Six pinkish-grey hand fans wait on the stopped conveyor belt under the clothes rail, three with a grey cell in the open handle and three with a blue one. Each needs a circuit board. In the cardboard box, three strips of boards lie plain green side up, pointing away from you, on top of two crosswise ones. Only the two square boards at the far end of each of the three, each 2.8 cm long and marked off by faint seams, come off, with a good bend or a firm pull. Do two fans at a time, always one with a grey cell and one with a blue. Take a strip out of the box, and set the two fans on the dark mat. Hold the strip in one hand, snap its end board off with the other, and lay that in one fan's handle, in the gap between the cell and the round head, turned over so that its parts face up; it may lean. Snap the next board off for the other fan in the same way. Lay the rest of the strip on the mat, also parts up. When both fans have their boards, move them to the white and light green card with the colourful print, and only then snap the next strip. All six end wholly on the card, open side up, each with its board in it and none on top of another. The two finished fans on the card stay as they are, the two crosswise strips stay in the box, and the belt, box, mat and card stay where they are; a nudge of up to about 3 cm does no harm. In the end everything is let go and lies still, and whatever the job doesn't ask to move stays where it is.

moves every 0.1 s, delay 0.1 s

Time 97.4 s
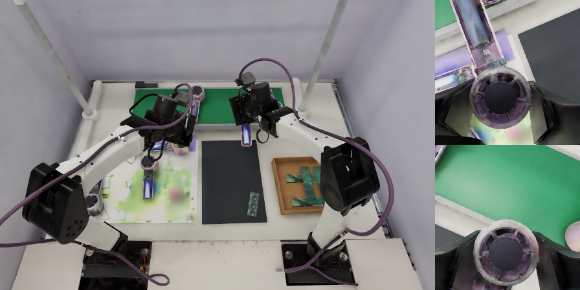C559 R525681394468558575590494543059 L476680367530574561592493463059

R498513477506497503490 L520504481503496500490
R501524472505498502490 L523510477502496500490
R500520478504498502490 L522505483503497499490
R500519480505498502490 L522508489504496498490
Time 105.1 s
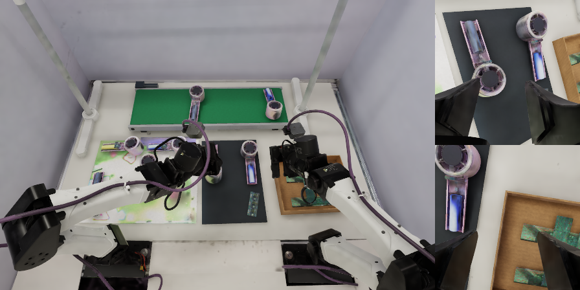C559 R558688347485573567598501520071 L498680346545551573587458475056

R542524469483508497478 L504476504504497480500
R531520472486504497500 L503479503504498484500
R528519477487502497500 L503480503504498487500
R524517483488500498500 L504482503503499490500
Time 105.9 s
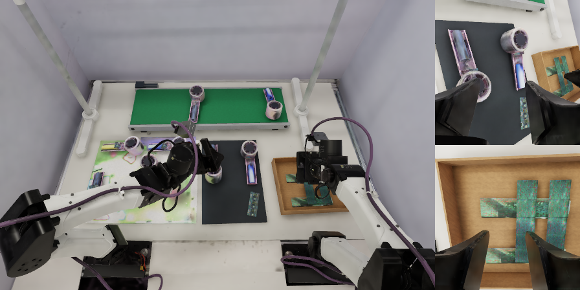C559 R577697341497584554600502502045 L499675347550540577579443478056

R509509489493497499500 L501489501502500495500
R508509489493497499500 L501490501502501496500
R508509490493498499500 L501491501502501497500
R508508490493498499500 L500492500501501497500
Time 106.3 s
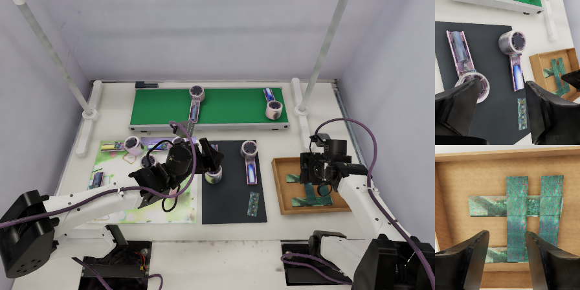C559 R581699341498586551600502501045 L499674348551538578578441478056

R508508491493498499500 L500495500
R507506492494498500500 L500498500
R504504493495497500500
R502501493496497500500
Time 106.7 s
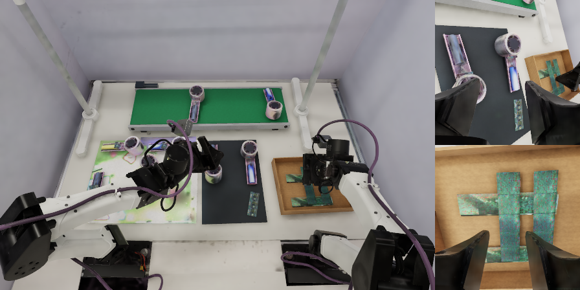C559 R584701340499588547600501499045 L499672348552536578576440477056

R500500494497496500500
R499499494497497500500
R499499494497497500500
R499499494497497500500
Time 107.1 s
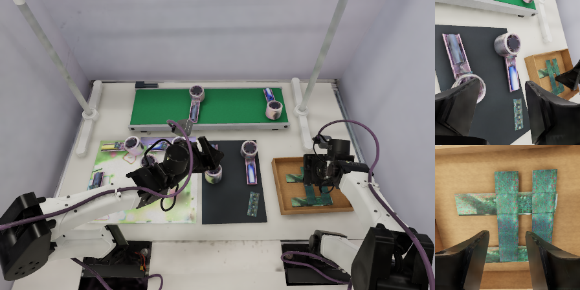C559 R584701340499588547600501500045 L499672348552536577576439477056

R499499495498497500500
R500499496
R500498499
R500497500
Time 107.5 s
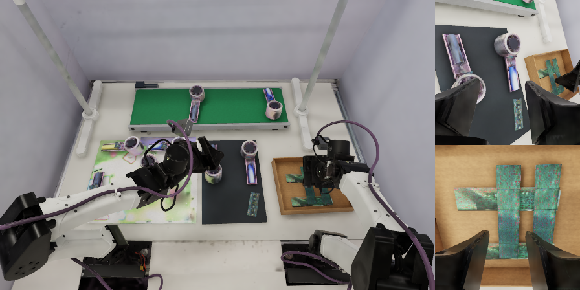C559 R584702338498590545600502502045 L499672348552536577576439477056

R500497502
R500496503
R500496503
R500497503
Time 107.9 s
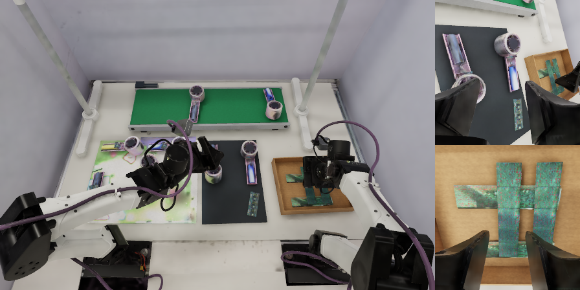C559 R584702338497590544600502502045 L499672348552536577576439477056

R500498501
hold
hold
hold
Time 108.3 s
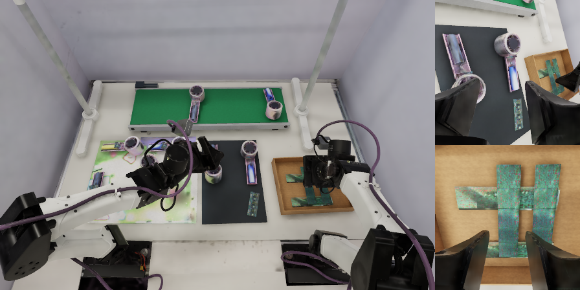C559 R584701338498589545600501502045 L499672348552536577576439477056

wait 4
R500502501497500500500
R500504501495500500500
R500509502489500499500
R500515500483500499500
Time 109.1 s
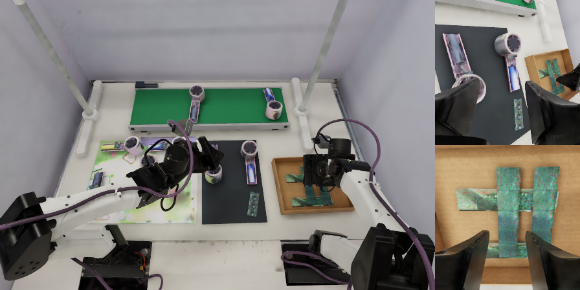C559 R584701339497590544600502502045 L499672348552536577576439477056

R501520498480500498500
R501520496481499498500
R502518494483500497500
R502515493487500497500
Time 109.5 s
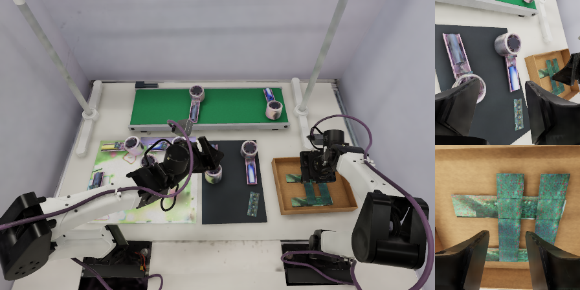C559 R583705341496595530600504503045 L499672348552536577576439477056

R502513493490500497500
R502513492492500497500
R503511493493500497500
R502511494495500498500
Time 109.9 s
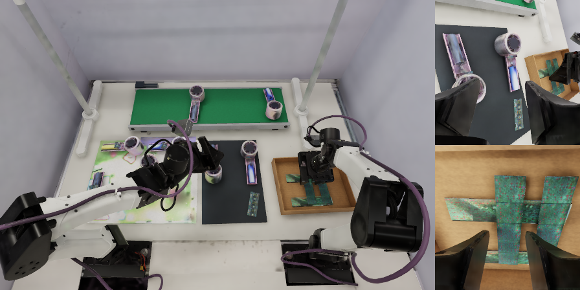C559 R583709341496597523600504504045 L499672348552536577576439477056

R502510494496500498500
R502508495497501498500
R502507495497501498500
R502507495497500498500
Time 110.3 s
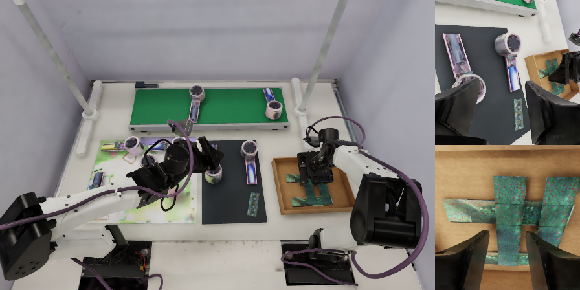C559 R583709341496598522600504504045 L499672348552536577576439477056

R502507494496500498500
R502507494496500498500
R502507494497500498500
R502505496
R501503496
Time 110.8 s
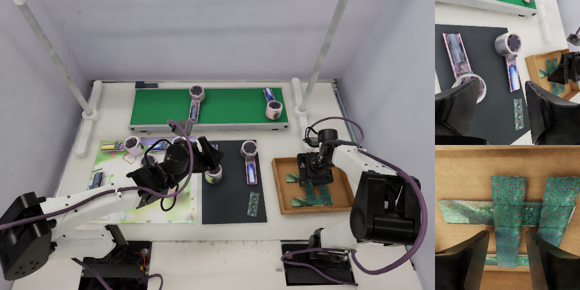C559 R584711340497598520600503504045 L499672348552536577576440477056

R500503496
R500503496
R499502496
R500501497
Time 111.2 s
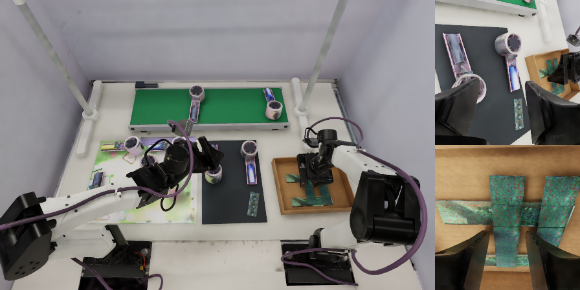C559 R584711340498598519600502504045 L499672348552536577576440477056

hold
hold
hold
hold
R500499500500501500460
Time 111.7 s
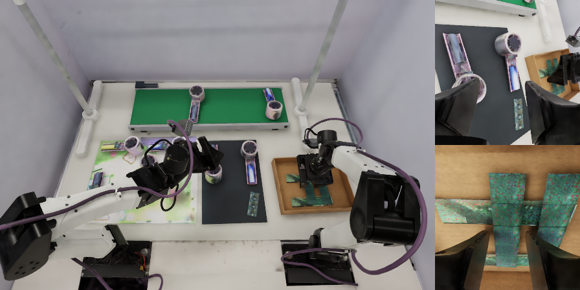C559 R584711339498598519600502504045 L499672348552536577576440477056

R500499500500501500460
R500499500500500500468
R500499500500500500474
R500500500500500500474
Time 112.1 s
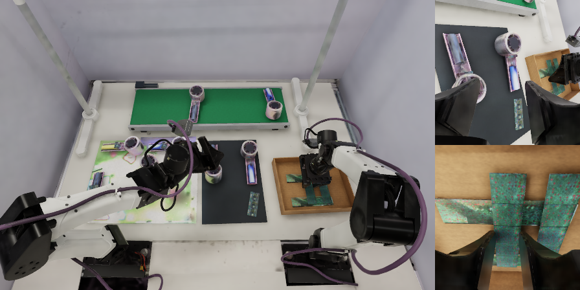C559 R584711339498598519600502504027 L499672348552536577576440477056

R500500500500500500474
R500492500 L501500499500500498500
R500485500 L503500498499499495500
R495473501500501503490 L506499496497499489500
R490461504501501507490 L510497495496499482500
R480459509504503514490 L515493493496499475500
R469463509504504522490 L519490492495499470500
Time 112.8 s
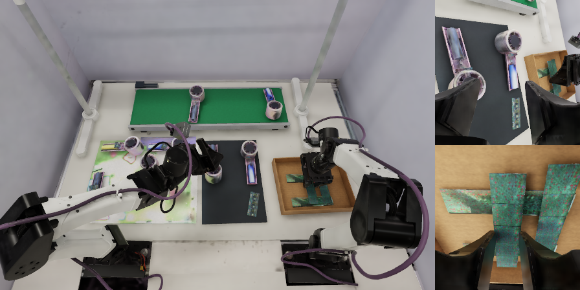C559 R583706339496598517600503503027 L499675347552536577573434482056

R460471504503504528490 L523487491495500467500
R455473504502505532490 L525483490495500466500
R454471507503505533490 L526480489495501464500
R453468511505505534490 L526478487496501464500
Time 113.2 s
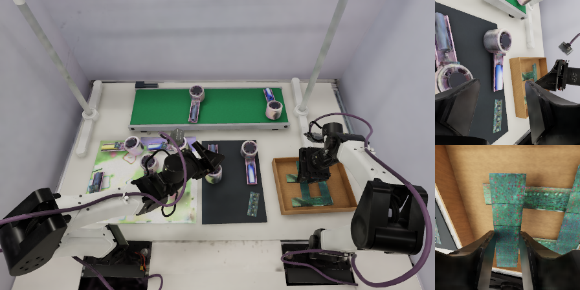C559 R575701339477595519597523500027 L501677346555529578556418491056

R452466513506505535490 L525477487496501463500
R452465513506505536490 L524476487496501463500
R452464514507506536490 L522474489497500464500
R452464514507506536490 L519473490497499465500
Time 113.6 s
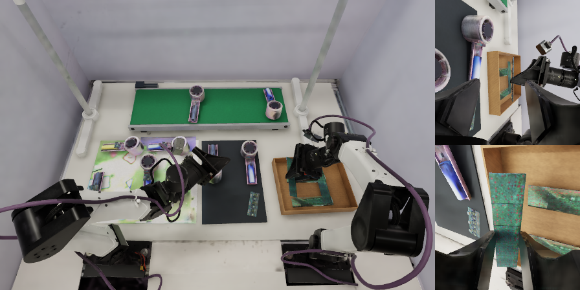C559 R563695341454586523587549496027 L507678343561520577532405499056

R452466511506505536490 L515472492499499470500
R451467509506504537490 L510473493500499475500
R451466509506504537490 L506474495502500481500
R451464510506503537490 L504478495502500487500
